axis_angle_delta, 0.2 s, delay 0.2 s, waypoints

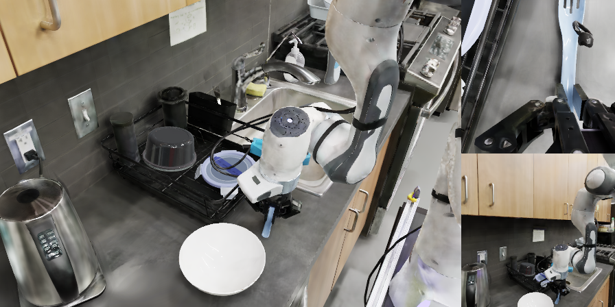R 366 -43 15, 15 -21 -97, -96 -26 -9, 15. Camera 107 600 726, 40 -69 -60, -87 -50 0

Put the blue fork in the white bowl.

position: -0.6 0.7 3.0; rotation: -0.53 0.83 0.16 0.4; gripper: 0.0
